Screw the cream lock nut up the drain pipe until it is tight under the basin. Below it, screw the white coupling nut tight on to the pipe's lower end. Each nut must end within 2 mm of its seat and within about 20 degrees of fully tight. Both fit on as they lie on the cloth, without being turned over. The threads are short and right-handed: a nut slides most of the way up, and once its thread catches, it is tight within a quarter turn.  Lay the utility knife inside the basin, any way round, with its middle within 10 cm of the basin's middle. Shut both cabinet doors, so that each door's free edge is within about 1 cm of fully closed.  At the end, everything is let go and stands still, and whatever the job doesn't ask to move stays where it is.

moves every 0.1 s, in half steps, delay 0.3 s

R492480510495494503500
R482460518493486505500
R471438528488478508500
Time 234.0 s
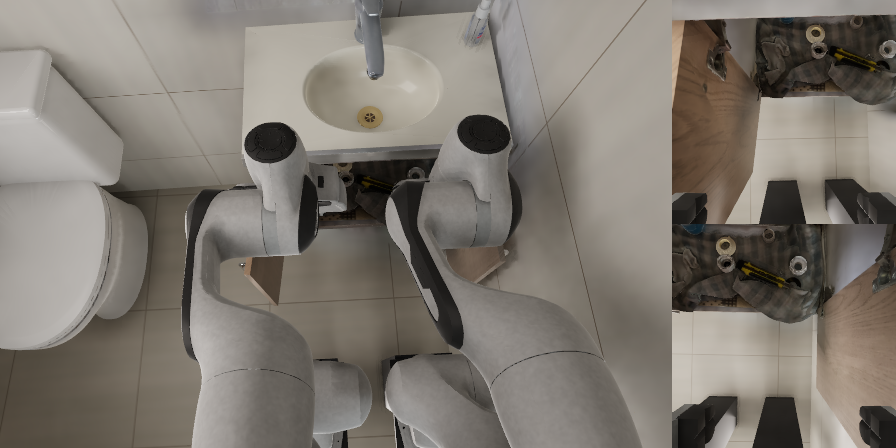C571 R548700326501600502600499506078e552616210 L477699324501600504600499503078e482616206

R461426536483472511500
R455422543478468514500
R465444537481476512500
R467444540479476512500
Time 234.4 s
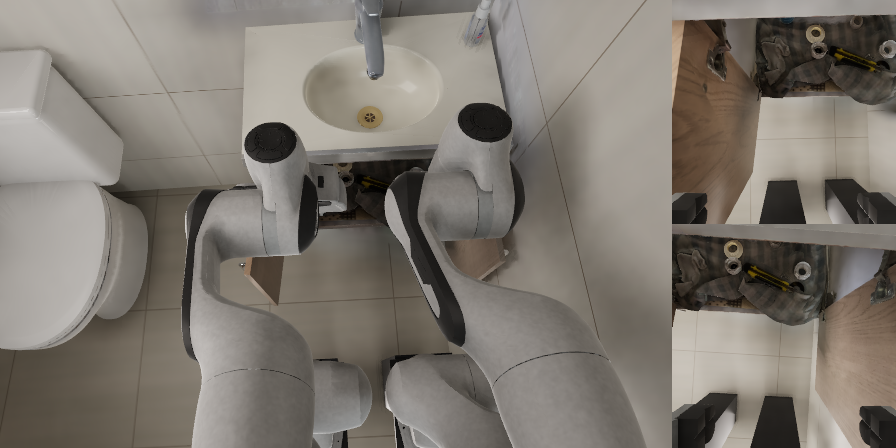C571 R547694329500600501599500511078e552615211 L477699324501600504600499503078e482616206

R465442539477472511500
R460432542477468513500
R467446536481476510500
R467442538481474512500
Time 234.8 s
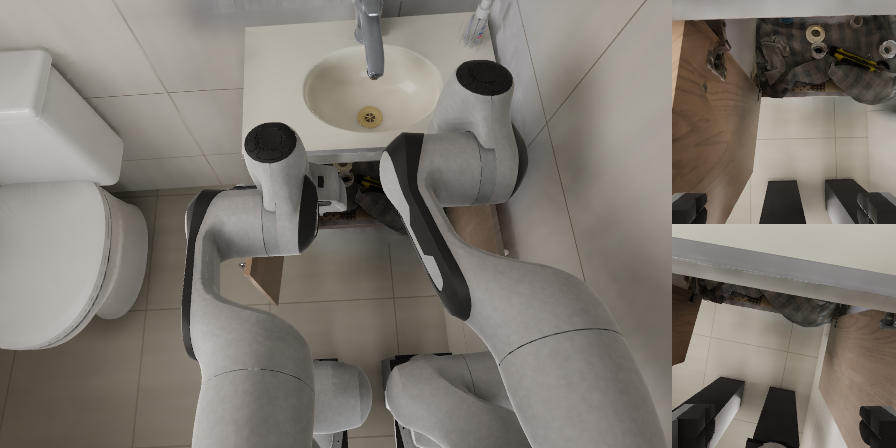C571 R541683334496600494597505525078e553612219 L477699324501600504600499503078e482616206

R467438538480472514500
R463430539480468516500
R462420543480464518500 L514514503500496500500
R460416542481462520500 L526528504500492500500
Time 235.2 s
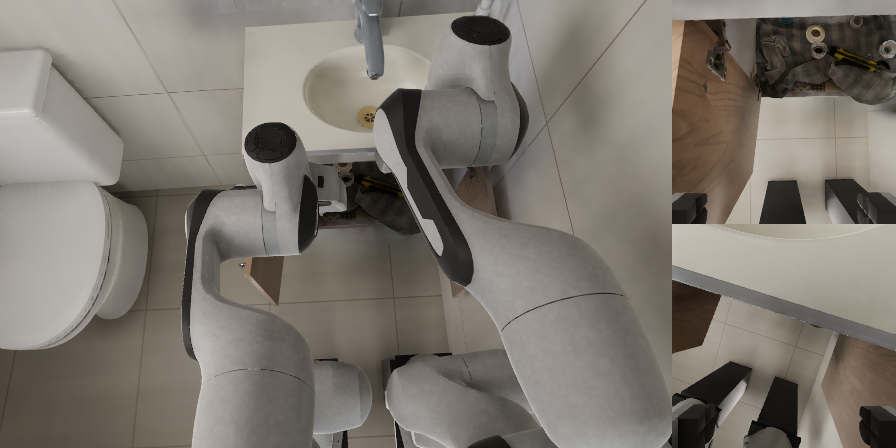C571 R537674338494599487593510535078e554610226 L477699324501600504600499503078e482616206

R465430537483466519500 L532534505500492500500
R470438532485468519500 L550554505498488500500
R473444527485468519500 L562568506498484500500
R474442523487468522500 L572580508498482500500
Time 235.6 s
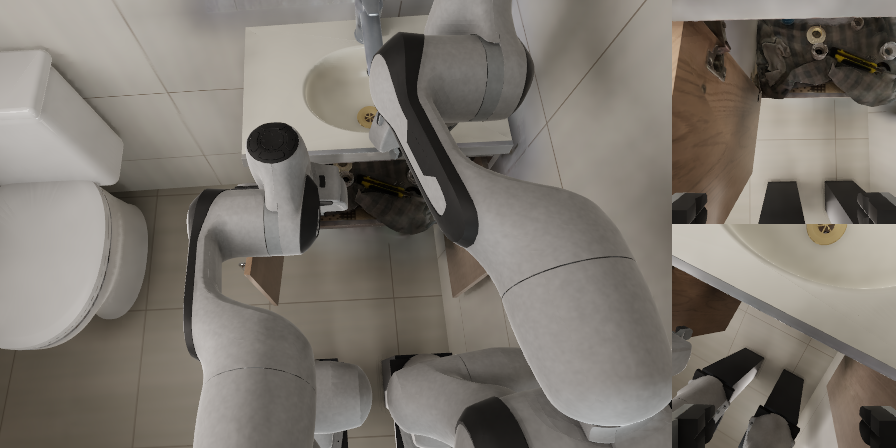C571 R532663342489597480585520548078e553609234 L478699325500600504600500504078e482615207

R480456518490476516500 L556566504498484500500
R482458514492476519500 L556566504498484500500
R481460510491474521500 L558568507498482500500
R482454508493470523500 L566576507498480500500
